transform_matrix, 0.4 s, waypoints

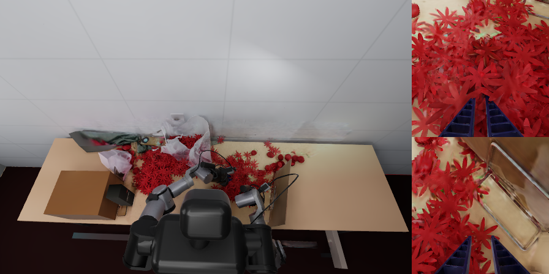R 295 -339 51, 32 -43 -84, -80 -59 0, 28. L 408 -168 46, 16 -69 -70, -98 -22 -1, 16. Camera -35 -41 1359, 50 3 -87, 3 -100 -2
right matrix: 0.501 -0.804 0.320 0.295 -0.679 -0.594 -0.431 -0.339 0.537 -0.002 -0.844 0.051; gripper: 0.028
left matrix: 0.149 -0.975 0.163 0.408 -0.687 -0.221 -0.693 -0.168 0.711 -0.008 -0.703 0.046; gripper: 0.016

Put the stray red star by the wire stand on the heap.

right matrix: 0.452 -0.847 0.280 0.299 -0.724 -0.531 -0.440 -0.349 0.521 -0.004 -0.854 0.037; gripper: 0.021
left matrix: 0.170 -0.970 0.174 0.398 -0.683 -0.243 -0.689 -0.134 0.711 -0.002 -0.704 0.079; gripper: 0.017
